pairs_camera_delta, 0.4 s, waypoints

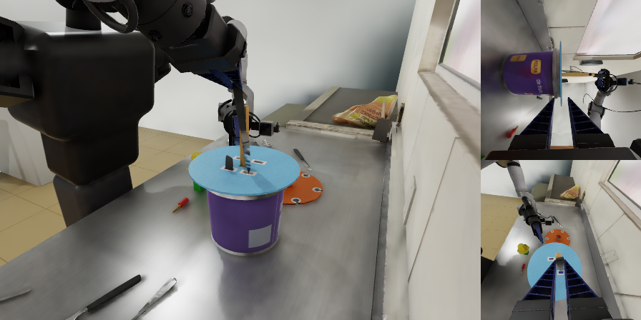R -10 -133 490, 42 21 88, 90 4 -44, 17. L -4 -47 723, 8 41 -91, 0 -91 -41, 29. Camera 424, 0 -91 -41

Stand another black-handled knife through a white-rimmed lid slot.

R: position x=+0 y=+7 z=+2 rotation rx=-0.2 ry=-0.1 rz=+0.0 grip=-17 | L: position x=+0 y=+0 z=+0 rotation rx=+0.0 ry=+0.0 rz=+0.0 grip=+1
